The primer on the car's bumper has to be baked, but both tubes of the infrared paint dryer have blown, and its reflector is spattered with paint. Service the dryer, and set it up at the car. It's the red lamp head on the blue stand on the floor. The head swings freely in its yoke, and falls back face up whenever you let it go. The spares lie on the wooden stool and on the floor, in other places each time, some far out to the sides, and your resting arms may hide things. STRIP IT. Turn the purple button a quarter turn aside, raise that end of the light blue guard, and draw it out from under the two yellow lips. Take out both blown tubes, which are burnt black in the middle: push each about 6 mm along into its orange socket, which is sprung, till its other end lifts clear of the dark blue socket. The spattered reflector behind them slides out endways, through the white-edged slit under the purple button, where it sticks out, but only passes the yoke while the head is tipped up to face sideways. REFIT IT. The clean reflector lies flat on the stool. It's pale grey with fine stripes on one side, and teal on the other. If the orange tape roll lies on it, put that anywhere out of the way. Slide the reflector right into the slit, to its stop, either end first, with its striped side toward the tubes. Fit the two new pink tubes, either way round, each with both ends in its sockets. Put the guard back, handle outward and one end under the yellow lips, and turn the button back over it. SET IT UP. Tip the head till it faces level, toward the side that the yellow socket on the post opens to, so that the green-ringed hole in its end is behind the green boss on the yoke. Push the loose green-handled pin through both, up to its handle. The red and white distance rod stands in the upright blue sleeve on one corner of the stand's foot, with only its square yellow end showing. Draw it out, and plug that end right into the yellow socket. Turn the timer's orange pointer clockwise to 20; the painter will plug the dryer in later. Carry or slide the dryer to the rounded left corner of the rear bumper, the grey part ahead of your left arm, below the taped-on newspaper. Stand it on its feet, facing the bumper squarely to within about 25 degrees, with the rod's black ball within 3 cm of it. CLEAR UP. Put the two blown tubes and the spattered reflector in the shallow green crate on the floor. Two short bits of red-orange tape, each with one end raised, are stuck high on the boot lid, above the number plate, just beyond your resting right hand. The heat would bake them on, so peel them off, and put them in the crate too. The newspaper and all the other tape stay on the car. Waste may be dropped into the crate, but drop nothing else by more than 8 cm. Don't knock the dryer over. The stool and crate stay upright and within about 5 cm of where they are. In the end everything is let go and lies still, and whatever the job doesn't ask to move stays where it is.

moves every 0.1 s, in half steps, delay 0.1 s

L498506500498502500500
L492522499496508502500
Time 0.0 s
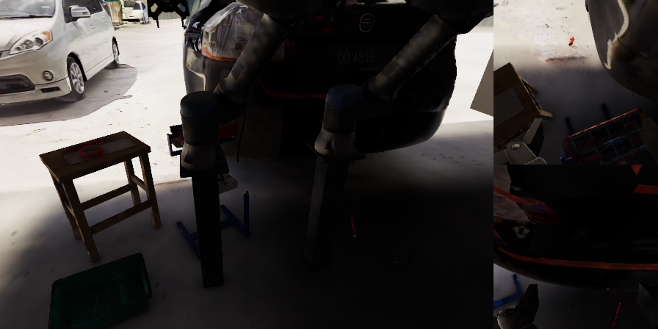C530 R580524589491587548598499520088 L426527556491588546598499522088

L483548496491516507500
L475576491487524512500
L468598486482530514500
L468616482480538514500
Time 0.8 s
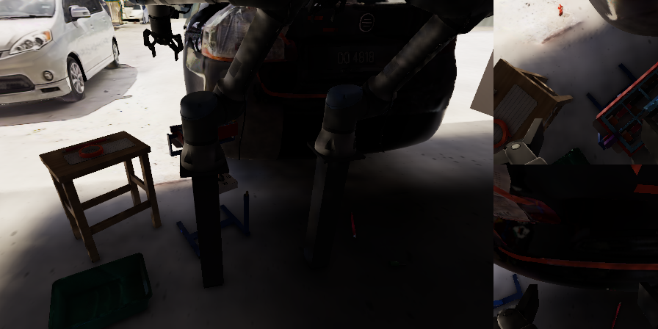C530 R580524589491587548598499520088 L418560550493595530598513482088

L498650448473558509500
L505646443473558507500
L513636442474558505500
L519624441478556503500
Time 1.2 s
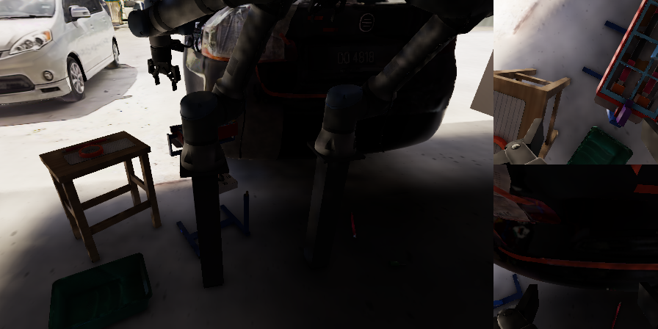C530 R580524589491587548598499520088 L418587541496599516584512446088

L522610443480550500500
L524592447482544498500
L523574455484536498500
L518554466488528497500
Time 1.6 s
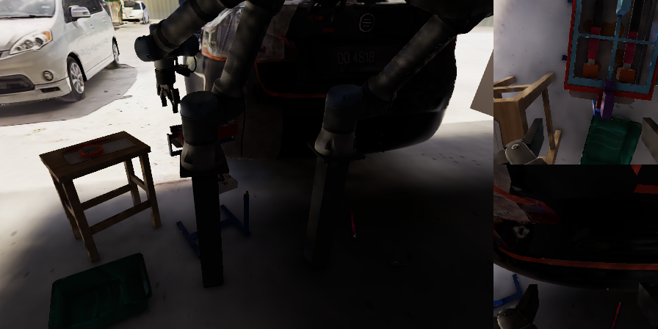C530 R580524589491587548598499520088 L422607530499600503561502421088

L512534479494516499500
L505514491498508500500
L502504498
hold
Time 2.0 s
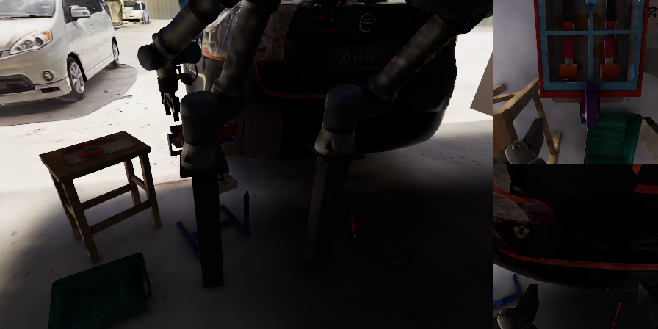C530 R580524589491587548598499520088 L424611528500600500555500416088

hold
hold
hold
L500512498500500500460
L500524496500500498460
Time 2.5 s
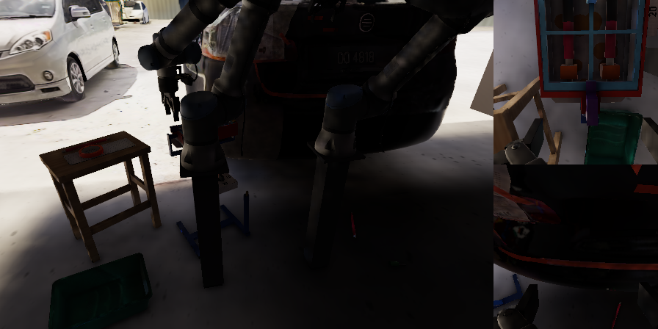C530 R580524589491587548598499520088 L424612528500600500555500416087

L500532496500500498460
L500530498500500498460
L500526498500500500471
L500524498500500500481
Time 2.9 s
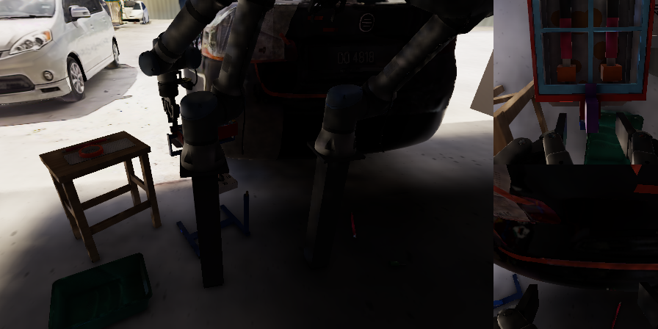C530 R580524589491587548598499520088 L424617527500600500555500416042

L500522498500500500492
L500520498
L500512498
L500506498500500500472
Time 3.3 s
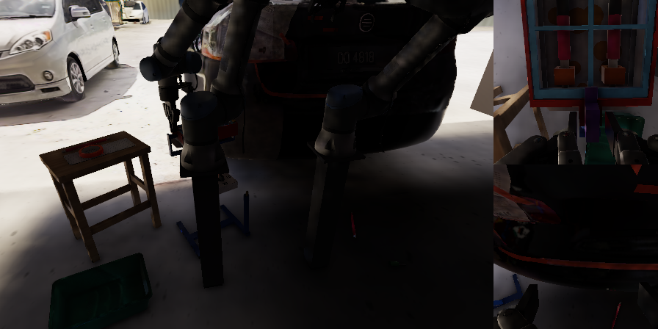C530 R580524589491587548598499520088 L424621527500600500555500416028

L500500500500500500472
L500500500500500500472
L500500500500498500487
L500500500500498500487
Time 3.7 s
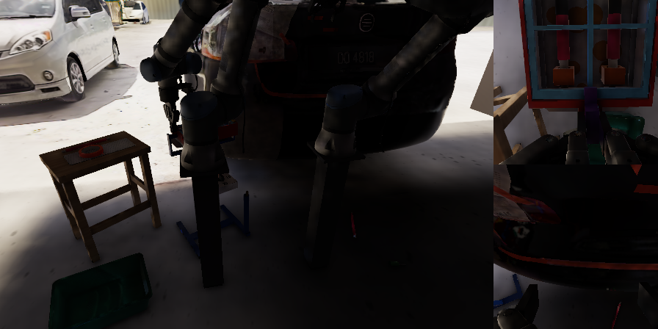C530 R580524589491587548598499520088 L424621526500600500555500416013

L500500500500500500487
hold
hold
hold
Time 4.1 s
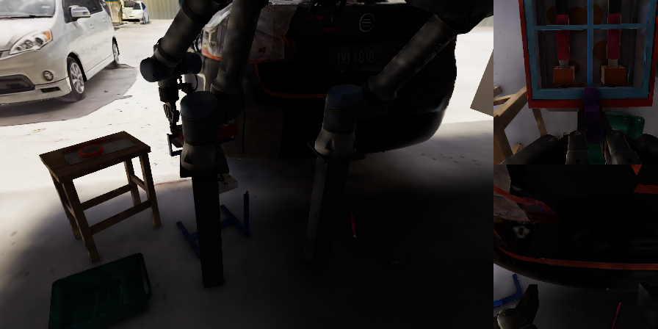C530 R580524589491587548598499520088 L424621526500600500555500416013

hold
L500500500500454500490
L500500500500410500490
L500500500500374500490
L500500500500376500490
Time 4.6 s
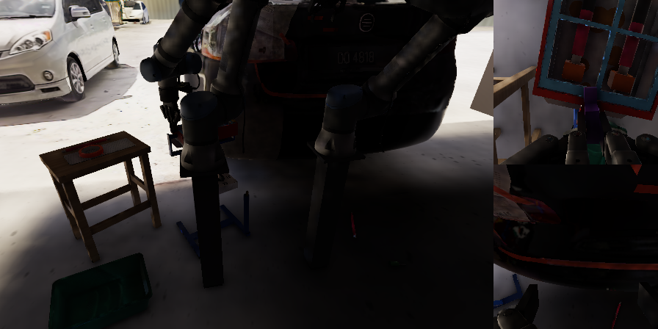C530 R580524589491587548598499520088 L424621526500600500580500440013

L500500500500376500490
L500500500500376500490
L500500500500374498490
L500500500500374498490
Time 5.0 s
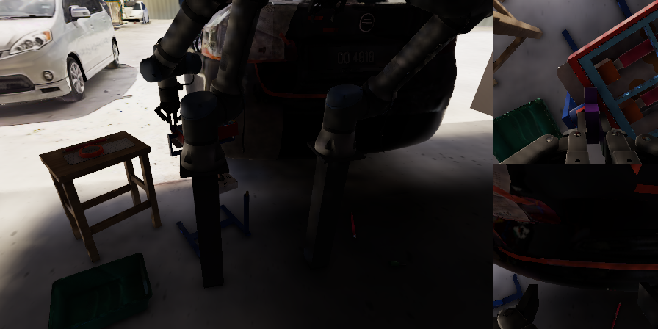C530 R580524589491587548598499520088 L424621527500600500597500523013

L500500500500420498514
L500500502500466500513
L500500502500502500513
L500500502500500500506
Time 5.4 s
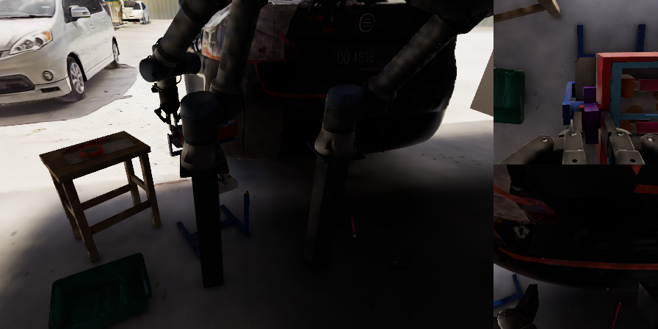C530 R580524589491587548598499520088 L424621527501600500583499555023

hold
hold
hold
hold
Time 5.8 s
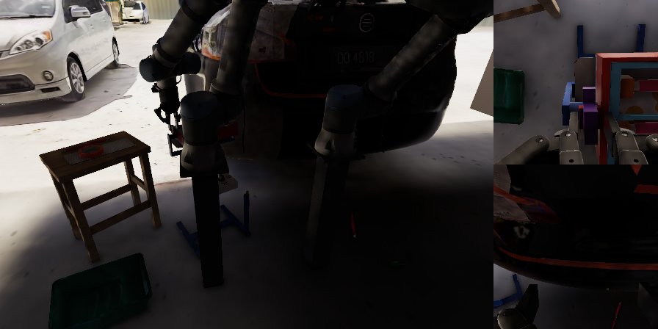C530 R580524589491587548598499520088 L424621527501600500583499555026

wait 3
L500488500
L500476500
L498466500
L500466500
L500470500
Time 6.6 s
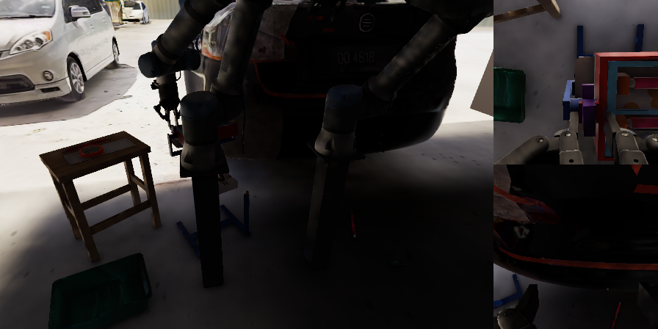C530 R580524589491587548598499520088 L424617527501600500583499555026

L500482498
L500494500
L500500500
hold
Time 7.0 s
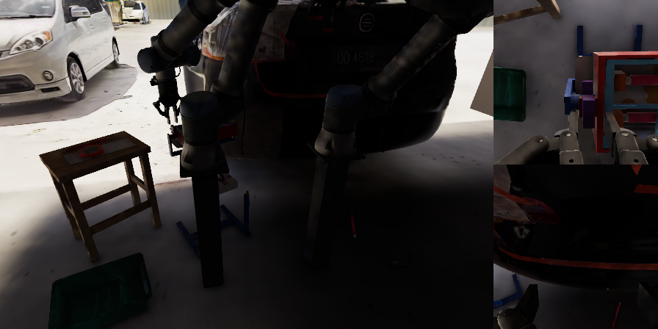C530 R580524589491587548598499520088 L424614527501600500583499555026

hold
L500500502500504500500
L507500507500516500500
L516498518500534500500
L527498527500550500500
L536498534500564500500
L545498539500576500500
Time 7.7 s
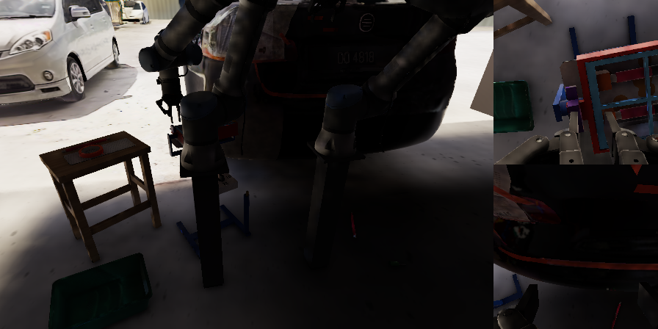C530 R580524589491587548598499520088 L428614530501600500594499535026

L551498542500584502500
L557498544502590502500
L561500543502592500500
L565500541500592500500
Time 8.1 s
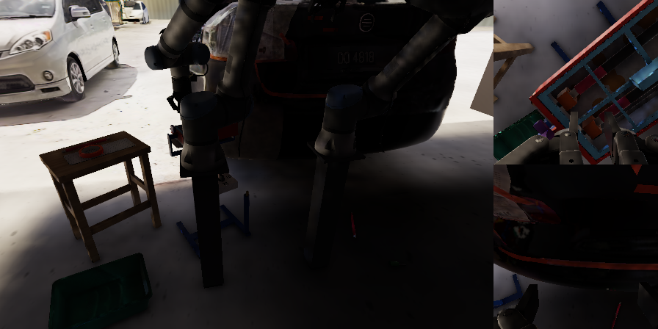C530 R580524589491587548598499520088 L437613537500600500599500484026

L565500539500588500500
L564500533500582500500
L556500528500574500500
L549500522500562500500
